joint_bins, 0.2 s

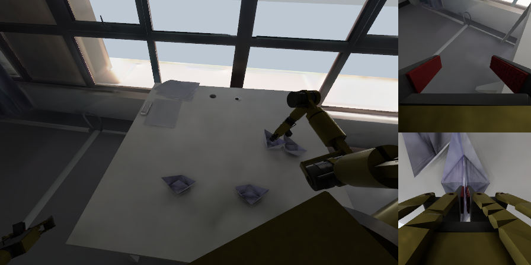R joints -67 67 -84 71 23 -81 -36, 534 -694 74, 28 0 -96, -38 92 -11, 4. L joints -78 -89 105 -106 18 49 -21, 554 433 67, 73 2 -68, 1 -100 -1, 83. Torso joints 295. Base. Head -24 46. Camera 56 -27 845, 64 -29 -71, -41 -91 0

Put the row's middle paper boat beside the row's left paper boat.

125 129 128 136 127 125 130 17 128 128 128 128 128 128 128 255 128 128 128 128 128 128
